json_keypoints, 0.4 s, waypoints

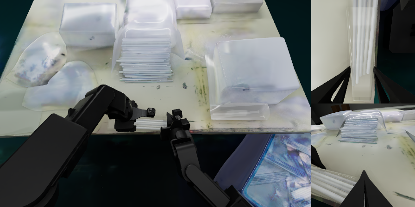R 584 62 640, 89 22 -40, 21 -97 -7, 0. L 560 198 626, -1 -19 -98, -100 2 0, 55. Camera 331 123 1280, 43 -2 -90, -2 -100 2
{"right": {"points": [477.5, 34.8, 688.7, 581.9, 71.4, 641.0, 586.1, 51.9, 639.6]}, "left": {"points": [560.5, 221.4, 743.5, 522.1, 199.0, 625.9, 596.9, 197.5, 625.6]}}

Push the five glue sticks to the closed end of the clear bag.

{"right": {"points": [474.8, -32.8, 682.1, 579.0, 3.8, 634.2, 583.1, -15.7, 632.5]}, "left": {"points": [561.8, 226.5, 743.5, 527.8, 203.8, 625.9, 594.7, 203.4, 625.6]}}
